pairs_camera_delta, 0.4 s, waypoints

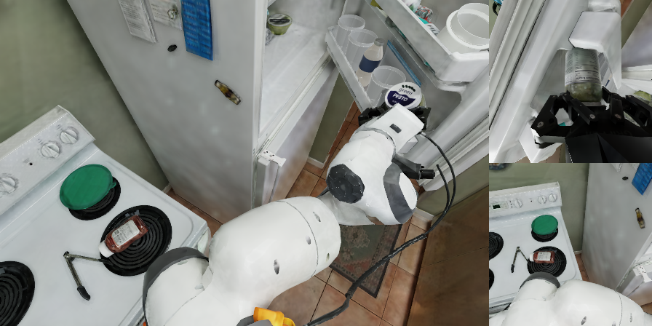R 395 -144 622, 64 -54 55, -72 -16 68, 72. Camera 878, 0 -55 -84

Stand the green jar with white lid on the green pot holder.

position x=-13 y=-16 z=-15 rotation rx=+2.2 ry=+0.9 rz=-3.2 grip=-40
